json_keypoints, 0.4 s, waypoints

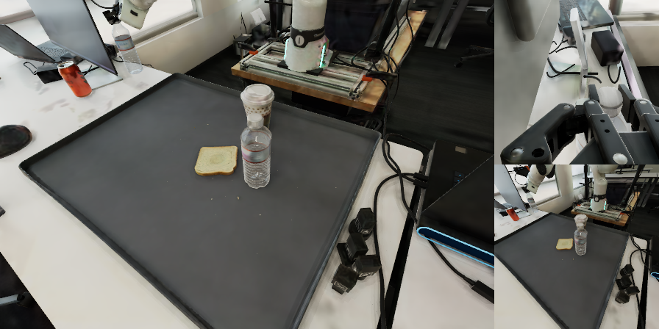R 363 -578 229, 1 -91 -42, -100 -1 -1, 27. Camera 878 372 463, -54 -43 -73, -57 82 -6
{"arm": {"points": [362.1, -469.1, 278.4, 386.6, -578.1, 228.9, 340.0, -578.4, 228.4]}}

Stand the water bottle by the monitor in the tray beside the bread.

{"arm": {"points": [355.2, -465.7, 290.0, 364.9, -574.6, 239.3, 344.9, -574.5, 239.3]}}
